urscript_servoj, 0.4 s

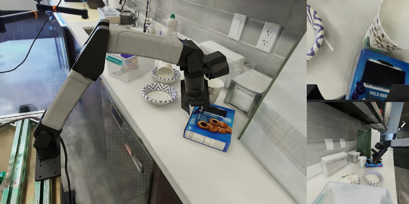R joints -13 123 114 -58 -26 -71, 493 -71 49, 44 35 -83, 84 -49 24, 41. Camera 111 -522 463, 35 75 -56, 92 -37 9
servoj([-0.2185, 2.1437, 1.9867, -1.0120, -0.4553, -1.2382])
rq_move(115)

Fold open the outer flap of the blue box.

servoj([-0.2314, 2.1985, 2.1234, -1.1136, -0.4783, -0.9516])
rq_move(117)
